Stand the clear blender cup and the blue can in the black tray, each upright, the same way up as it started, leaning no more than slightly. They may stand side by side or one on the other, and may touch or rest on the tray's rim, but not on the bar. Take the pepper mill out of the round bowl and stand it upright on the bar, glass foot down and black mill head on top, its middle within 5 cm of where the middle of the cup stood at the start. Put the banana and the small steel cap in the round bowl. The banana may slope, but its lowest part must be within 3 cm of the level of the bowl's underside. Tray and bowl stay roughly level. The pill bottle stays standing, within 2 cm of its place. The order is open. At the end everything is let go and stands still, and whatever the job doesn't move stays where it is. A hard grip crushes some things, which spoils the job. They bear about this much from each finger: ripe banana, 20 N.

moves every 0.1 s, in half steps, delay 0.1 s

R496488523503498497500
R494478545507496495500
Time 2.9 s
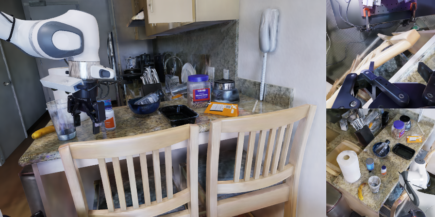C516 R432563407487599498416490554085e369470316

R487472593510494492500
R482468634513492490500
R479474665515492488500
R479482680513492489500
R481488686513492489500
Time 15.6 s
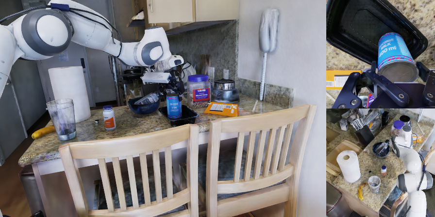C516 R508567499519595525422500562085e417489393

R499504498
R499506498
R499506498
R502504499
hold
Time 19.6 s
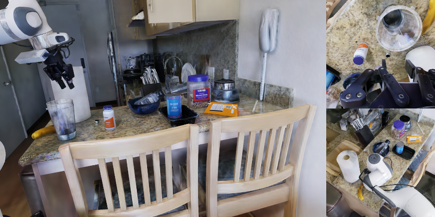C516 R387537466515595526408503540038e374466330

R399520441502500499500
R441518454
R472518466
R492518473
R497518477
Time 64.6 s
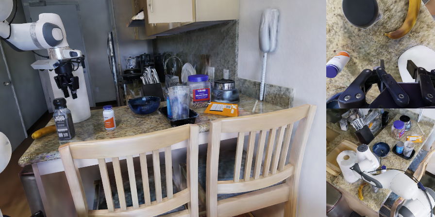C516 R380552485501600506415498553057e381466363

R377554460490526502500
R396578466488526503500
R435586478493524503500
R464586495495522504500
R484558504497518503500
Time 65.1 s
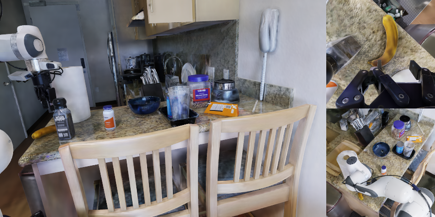C516 R364567479501600499421501561058e379466364

R492528507499514503500
R493504509501510504500
R493492509503510503500
R495490509503510503500
R494490507503510503500
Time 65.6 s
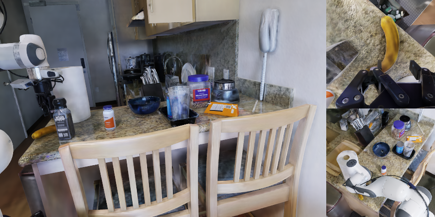C516 R364570479501600499423501563058e379467366

R496490506503508501500
R497492503
R499492503
R498494501
hold
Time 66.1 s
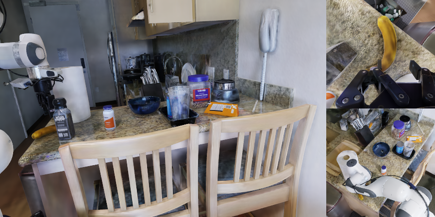C516 R363569480500600500425500566058e379467366

hold
hold
hold
hold
R501516491500508500500
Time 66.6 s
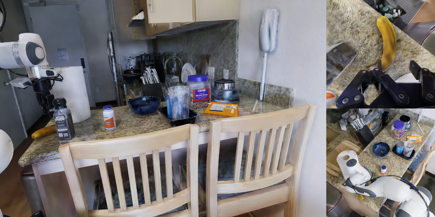C516 R363569480500600500425500566058e379467366

R501528480500516500500
R501550480500516500500
R500566483500510500500
R499576487
R500580494
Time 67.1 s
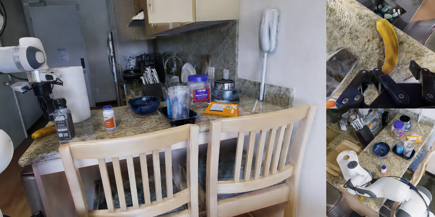C516 R363577477500600500430500571058e379467367

R501576497
R500568500
R500548500
R500530500
R502516499
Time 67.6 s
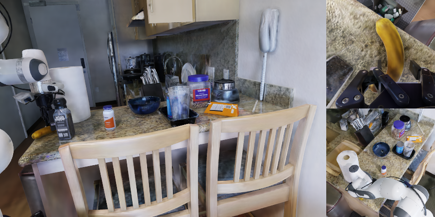C516 R363585477500600499430500571058e378468370

R502510499
R501510497
R501508497
R501508497
R502504499
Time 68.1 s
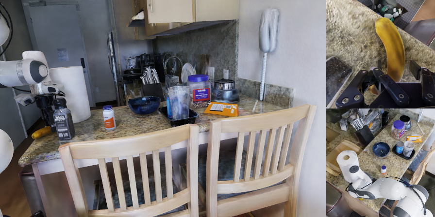C516 R363586477500600500430500571058e378468371

hold
hold
hold
R503500503500506500500
R507500506500512500500
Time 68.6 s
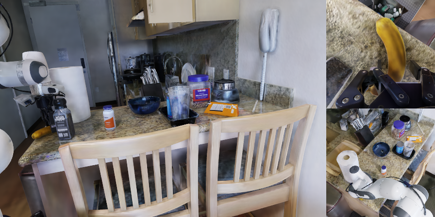C516 R363586477500600500431500572058e378468371

R509500507500512500489
R510500509500512500489
R510500509500508500479
R509500507500506500487
R509500507500502500489
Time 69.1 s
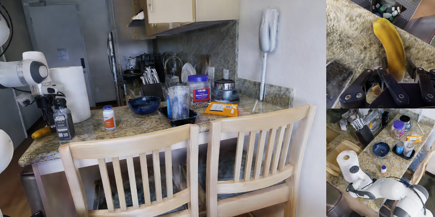C516 R363586477500600500435500576034e378468371

R509500507
R509500505
R507500506
R507474506
R504448505
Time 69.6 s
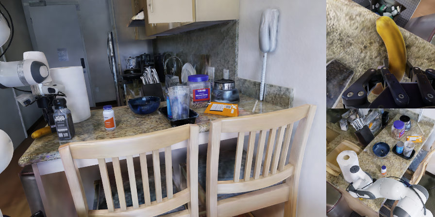C516 R364586478500600501436499577034e379468370

R501400504500500496500
R500360496502500493500
R498328490503500490500
R496312484505500490500
R502310484505500490500
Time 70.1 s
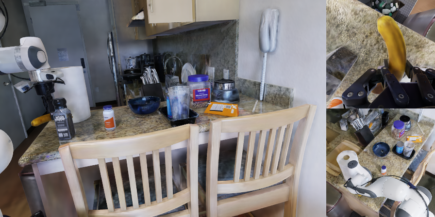C516 R366562481504600504436500577034e379466364

R510316487505498490500
R544338498504498488500
R573360510506500487500
R612402522504500488500
R637438530502498488500
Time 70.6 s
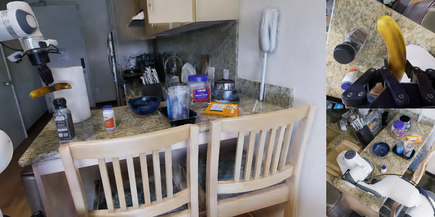C516 R376536483512599510437500578034e380465357

R651474535501494491500
R654498540501494491500
R648512553501492491500
R643518562503492490500
R639518574503490492500
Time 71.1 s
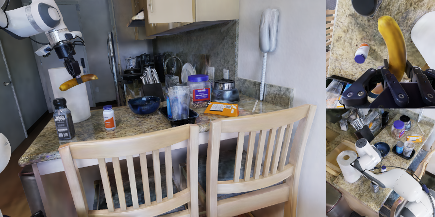C516 R407535489519597512439502579034e383466362

R637518581505490491500
R637516590505490491500
R635516597505492490500
R632514605505492490500
R628514613505492490500
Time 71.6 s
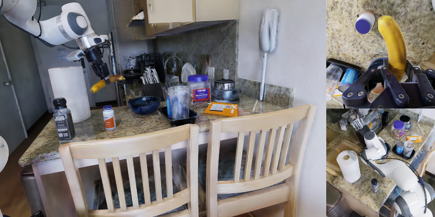C516 R434540503525596516439503579034e389471376

R627516620505492490500
R625518627505492490500
R622532628505492490500
R618544630507492491500
R601570619507492491500
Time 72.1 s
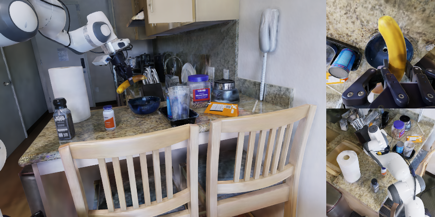C516 R461548523533593519439505579034e397484396

R586592608509492490500
R553592580508492493500
R528584555506492493500
R510544535505492496500
R500508522503494497500
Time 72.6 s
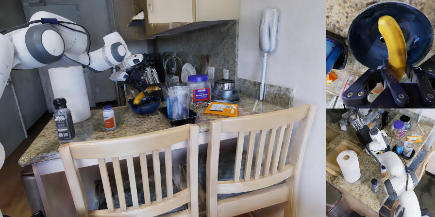C516 R471567533536591522438505578034e402496407

R496484512501494497500
R495474509
R494476507
R495482504
R494486502
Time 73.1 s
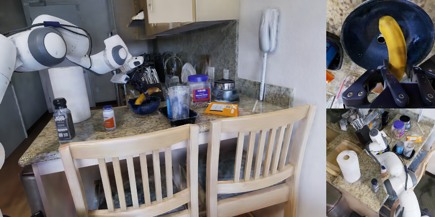C516 R471565535537590524437505578034e403497408

R496492500
R497496497
R496498495
R498500494
R498500494
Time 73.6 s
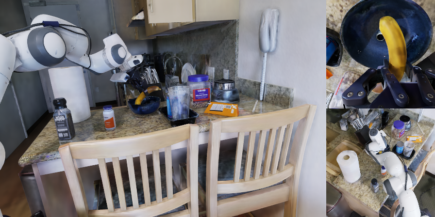C516 R471565535537590524436506577034e402497408

R497500497
R497500497
hold
hold
hold
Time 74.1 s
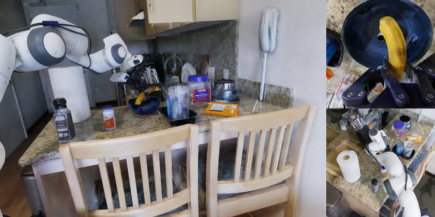C516 R470565535537590524436506577034e402497408

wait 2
R497518499
R495534498
R495548498
R496558500
R500556504
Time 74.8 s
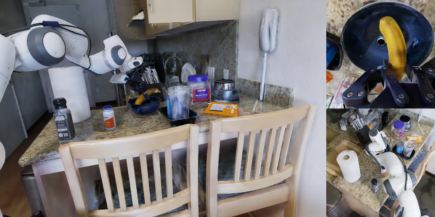C516 R469569533536591522436507576034e402497408

R503554507
R504538509506502498500
R504524511506502498500
R504516509506504498500
R502512510506504498500
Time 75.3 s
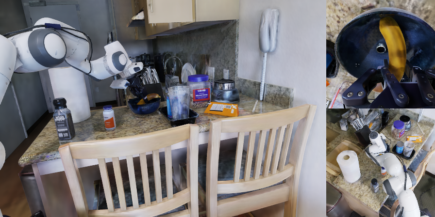C516 R469574533535591522435507576034e402498409

R502512510506504498500
R502512510506504498500
R503512507506504498500
R502510506
R503506503
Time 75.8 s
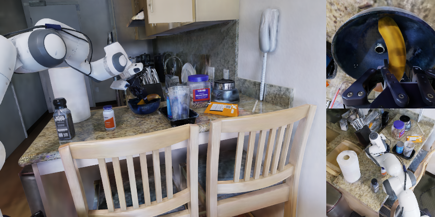C516 R469575534536590524436505577034e402498409

hold
hold
hold
hold
R502500499500498500511
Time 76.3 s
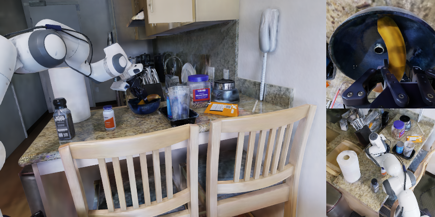C516 R469576535537590524437505577034e402498409

R502498499500498500511
R502498499500498500508
R502498499
hold
hold
